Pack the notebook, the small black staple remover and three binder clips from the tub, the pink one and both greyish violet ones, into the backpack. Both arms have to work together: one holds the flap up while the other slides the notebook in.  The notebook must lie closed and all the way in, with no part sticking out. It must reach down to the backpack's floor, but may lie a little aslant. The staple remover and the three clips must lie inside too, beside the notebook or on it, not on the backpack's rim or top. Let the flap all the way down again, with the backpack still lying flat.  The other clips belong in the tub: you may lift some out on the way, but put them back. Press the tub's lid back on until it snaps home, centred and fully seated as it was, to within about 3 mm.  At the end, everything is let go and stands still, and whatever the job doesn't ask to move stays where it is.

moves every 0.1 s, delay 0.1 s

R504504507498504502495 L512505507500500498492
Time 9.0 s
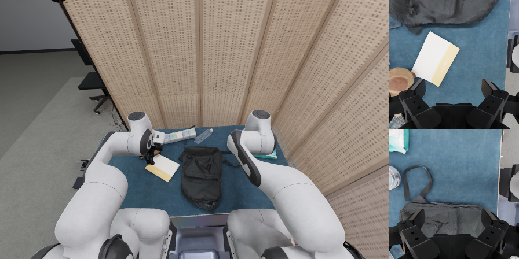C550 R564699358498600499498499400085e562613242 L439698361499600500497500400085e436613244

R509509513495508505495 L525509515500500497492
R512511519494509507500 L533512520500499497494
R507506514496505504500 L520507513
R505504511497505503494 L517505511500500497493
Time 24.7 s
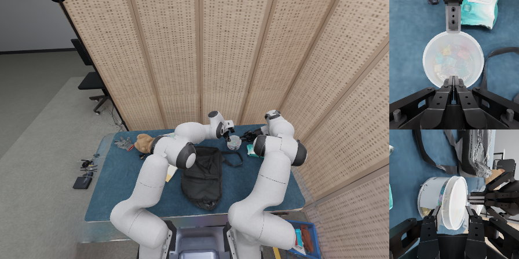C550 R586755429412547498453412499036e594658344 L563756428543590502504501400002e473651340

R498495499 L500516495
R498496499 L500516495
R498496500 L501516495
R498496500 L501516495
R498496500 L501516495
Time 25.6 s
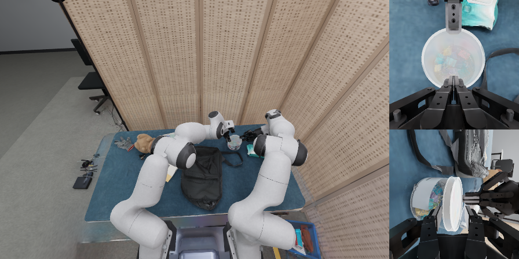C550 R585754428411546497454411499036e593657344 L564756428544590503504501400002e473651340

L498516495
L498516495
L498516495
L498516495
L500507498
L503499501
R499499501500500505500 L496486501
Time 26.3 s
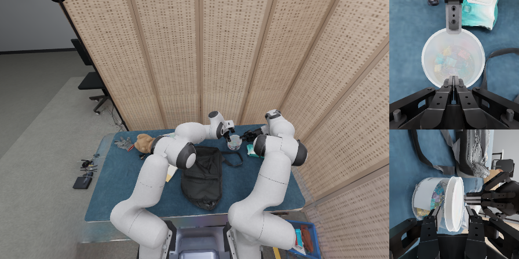C550 R585754428411546497454411499036e594659344 L564755428543590502503500400002e473650340

R497499501500500510500 L489474502
R498500501500500512500 L474474501
R499500501500500510500 L466483499
R498497502500500508500 L466490498
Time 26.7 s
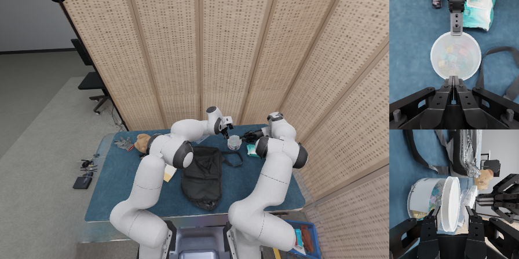C550 R584754428406533497467406499036e598664344 L555746429542591502503500400002e469643338

R498497502500500505464 L468489498
R500499501500500502464 L468488498
R500499501500500500468 L466490498
R499498500500500500478 L478494499
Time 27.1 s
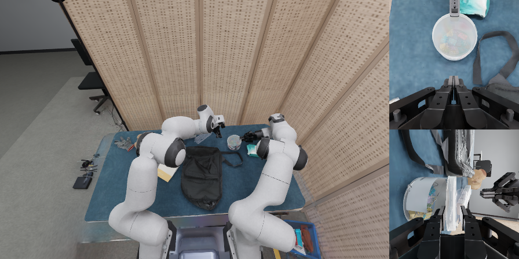C550 R584754429404529497471404499014e600668344 L541742428542591502504500400002e462636335

R499495500499500500486 L481493499
R499492500499500500487 L482494498
R499491500500500500487 L477493499
R499493499 L481494499
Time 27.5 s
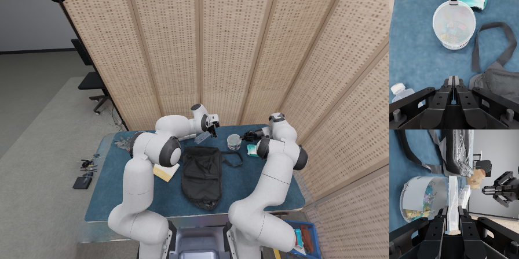C550 R584751429404529497471404499014e599667344 L532739428542591502504501400002e458632333

R499496498 L488496499
R500496499 L490497499
R500497499 L492497499
R500495499 L497499499
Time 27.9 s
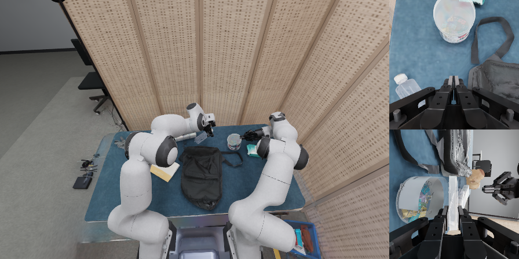C550 R584750429404529497471404499014e599665344 L528737428542591502503500400002e455630331

R499493499
R500491499
R500491499
R499492499
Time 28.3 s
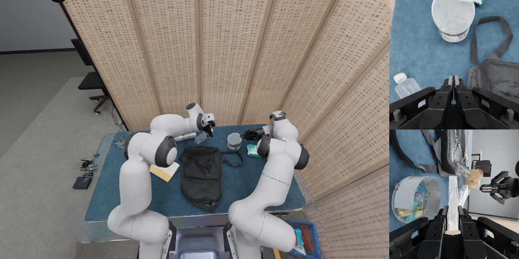C550 R584747429404529497471404499014e599664343 L528737428543590502503500400002e455629331

R499496499
R500498499
hold
hold
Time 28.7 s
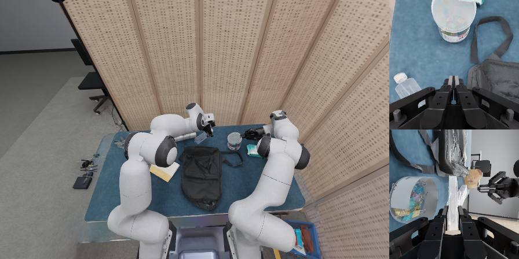C550 R584746429404529497471404499014e599663343 L528737428543590502503500400002e455628330

hold
L498501485501500503514
L496502470503500505509
L494501460504500506507
L495500476503500504500
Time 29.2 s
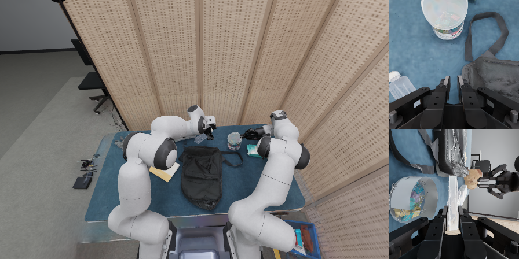C550 R584746429404529497471404499014e599663343 L528738418538593504503503400010e456625326

L494502480503500504511
L494503474503500505511
L494503461504500506508
L496499475503500503500
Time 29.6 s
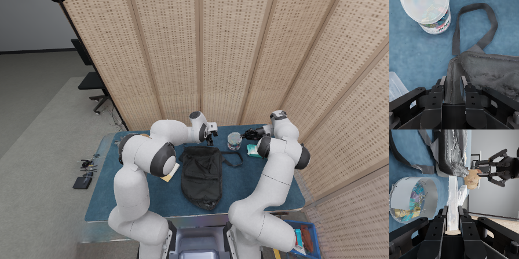C550 R584746429404529497471404500014e598661343 L526739405531595508502508400022e456620317

R491498491500499499490 L494501480503500503510
R483496483500498499490 L493503474503500505510
R479495478500497498490 L494503461504500506510
R488498488 L497500475503500503500
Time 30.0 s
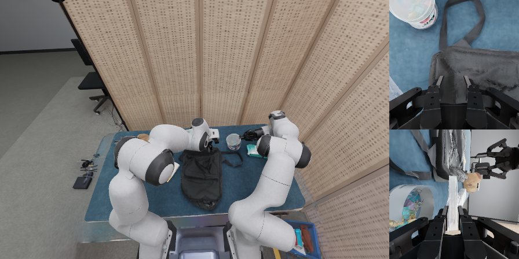C550 R579744423405530494470405499014e596656342 L526740395526596511501511401032e456616310

R490500488 L493501480502500503511
R486499483500499499490 L492503475503500505511
R479496478500498498490 L494502462504500506508
R486497488501498497490 L497499475503500503500
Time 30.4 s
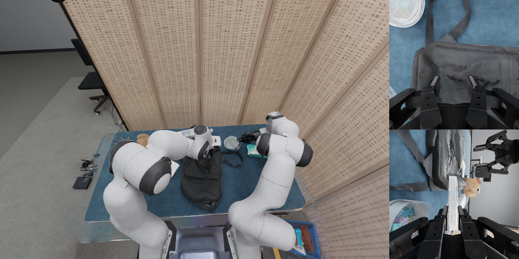C550 R573743416405531492469405498014e593649339 L524740383520597515500515401043e455613303

R488499488 L494501480502500504510
R487501483500498499490 L493503475503500505510
R481500477500497498490 L494503461504500506510
R487499489500498497490 L496499476503500503500
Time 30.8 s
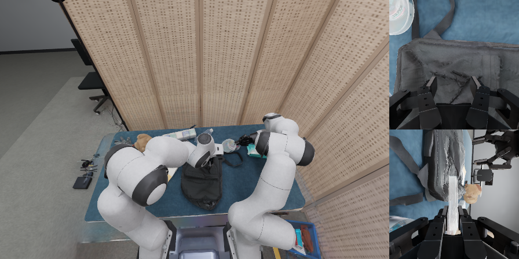C550 R567742409406533489467406497014e589642336 L523741372514597518499518402053e453610297

R488500488 L494500481503500503511
R486502483500499499490 L494502475503501504511
R480502478501498498490 L494503461504500506508
R486501488501498497490 L496500476503500503500
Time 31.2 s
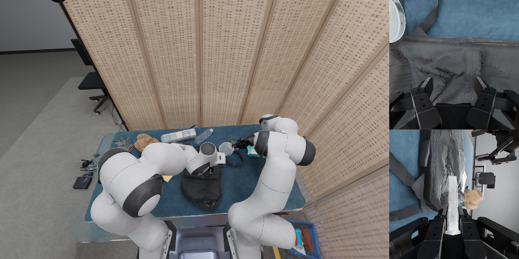C550 R561742402407535488465406496014e586636333 L522742361509597521497522402063e451609290

R488502488500498498490 L495500480503500504510
R487505484500498498490 L493502474503500505510
R481506478501498497490 L493502461504500506510
R486502488501499497490 L496500476503500503500
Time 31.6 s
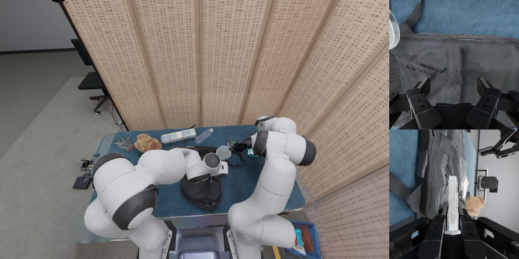C550 R555744395409538485462407494014e582632331 L521743349502597525495525403073e449608284

R488502488500499498490 L494502481504500503509
R486505485500498498490 L493505475506500503509
R480507478501497498490 L493506463507501504507
R486503488 L495502478505500502500
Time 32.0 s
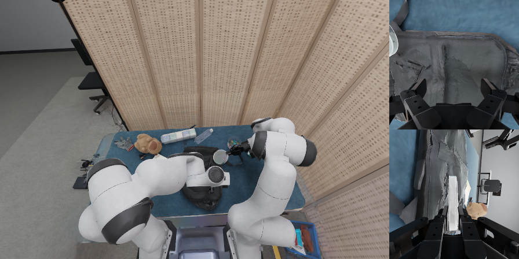C550 R549745388410540482460408492014e579628328 L519744338498595532493532405082e447607278

R491506491500499498490 L494506484509500500500
R490513489 L492513479515501498500
R490511490 L493512479512501498500
R495510498 L494509486512501497500
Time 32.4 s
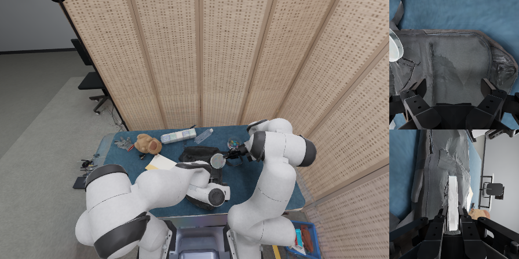C550 R545749383411542481459409492014e577627327 L517748329499589545493545411082e448607274

R502509504 L494510491515501497500
R500507502501500499514 L492517480519502496500
R498501502501500500505 L494516478519501495500
R498495502500500499523 L498508491510501497500
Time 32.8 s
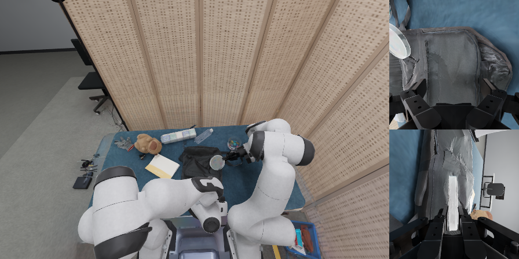C550 R545750383411542482459409491022e577628327 L515753323504575566495566425082e451608273

R498495500500500500514 L499504498
R499504500500499500514 L499499505
R500512500500499500505 L499499502
R500518501 L498500499
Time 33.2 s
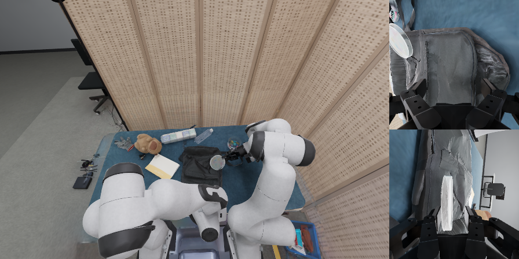C550 R545751383411542481459409492036e577628328 L515754322505574567494567426082e453608275

R500518502
R500515503
R501515502
R501516502
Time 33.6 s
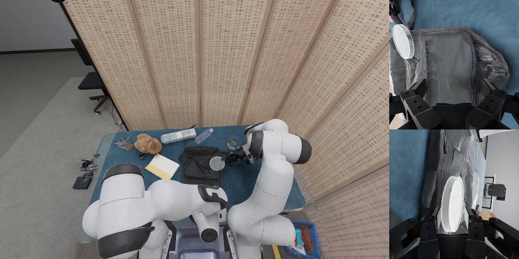C550 R545757383411542481459409492036e578631331 L515754322505574567494567426082e453608274

R501517502
R503513503501501497500
R505510503501501495500
R507504503501500493500
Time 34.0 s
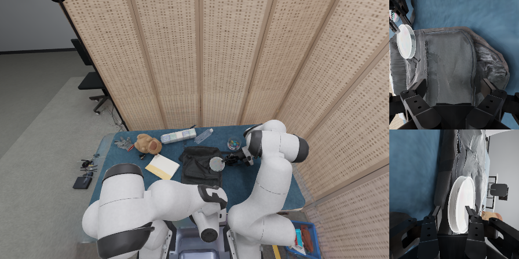C550 R547763383413545482455411491036e578634333 L515754322505574567494567426082e453608274

R509502502501499493500
R508501502501500495500
R506500501500500497500
R506501500500500497500
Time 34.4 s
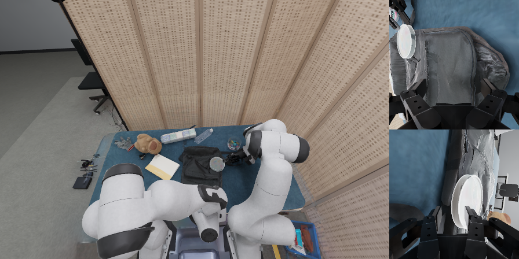C550 R550763384416552483449414490036e577632332 L515754322505574567494567426082e453608274

R507500502501500496500
R507499502501500497500
R506499501500499497500
R504501501
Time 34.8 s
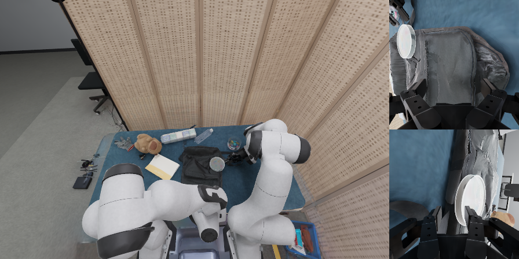C550 R552763384418555483446417489036e577631331 L515754322505574567494567426082e453608274

R501500502
hold
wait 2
L501508505
L501515509
